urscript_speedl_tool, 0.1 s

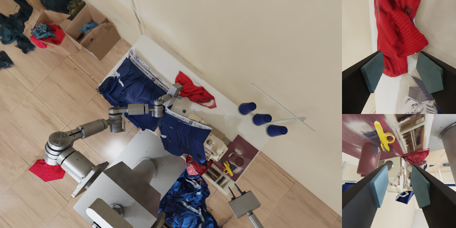R 381 1159 -326, -34 65 68, -89 1 -46, 34. L 61 1260 299, 47 78 41, -42 61 -68, 50. Camera 1308, 0 99 11, 100 0 0

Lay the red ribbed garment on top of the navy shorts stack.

speedl(in_tool([0.000, 0.000, 0.000, 0.00, 0.00, 0.00]), a=5) # right
rq_move(152) # right
speedl(in_tool([0.000, 0.000, 0.000, 0.00, 0.00, 0.00]), a=5) # left
rq_move(99) # left
